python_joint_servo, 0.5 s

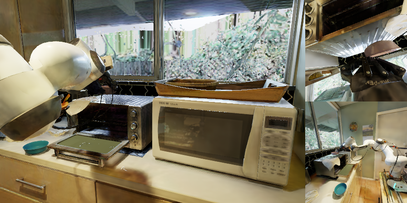R joints -61 58 92 -95 -92 137 62, 806 55 323, 79 9 -61, 9 96 26, 6. Camera 27 -604 434, 86 47 -18, 48 -88 -1
arm.servo_j([-1.069, 1.005, 1.613, -1.661, -1.607, 2.384, 1.083])
arm.gripper.move(0.006)

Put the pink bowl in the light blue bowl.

arm.servo_j([-1.217, 0.875, 1.767, -1.881, -1.603, 2.342, 1.249])
arm.gripper.move(0.000)
